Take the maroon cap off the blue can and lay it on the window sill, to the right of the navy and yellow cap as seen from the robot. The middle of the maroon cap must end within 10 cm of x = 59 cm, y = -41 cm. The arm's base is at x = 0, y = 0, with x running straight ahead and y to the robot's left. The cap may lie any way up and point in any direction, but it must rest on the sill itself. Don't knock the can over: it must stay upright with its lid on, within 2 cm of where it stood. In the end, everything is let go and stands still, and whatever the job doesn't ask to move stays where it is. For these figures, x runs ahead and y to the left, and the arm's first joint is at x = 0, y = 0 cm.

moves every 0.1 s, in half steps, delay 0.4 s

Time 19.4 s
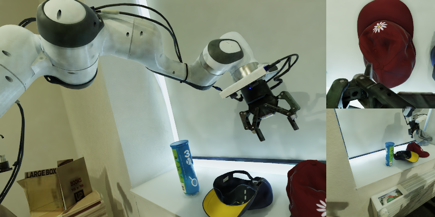C499 R578542376506595470434526570088e464456352

done
